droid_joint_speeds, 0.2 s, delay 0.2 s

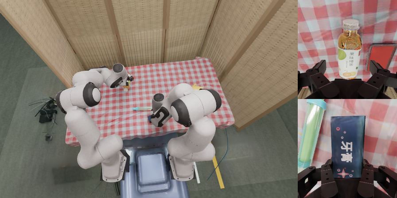R joints -8 8 30 -161 -20 168 67, 324 -87 27, 0 0 -100, -95 -32 0, 45. L joints 29 29 -33 -121 48 161 95, 642 182 106, 35 0 -94, 3 100 1, 85. Camera -167 -38 1245, 48 1 -88, -1 -100 -2

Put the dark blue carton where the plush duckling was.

[0.01, 0.02, -0.01, 0.03, -0.01, -0.01, 0.01, 0.95, 0.02, 0.01, -0.03, 0.01, -0.03, -0.03, 0.06, 0.00]
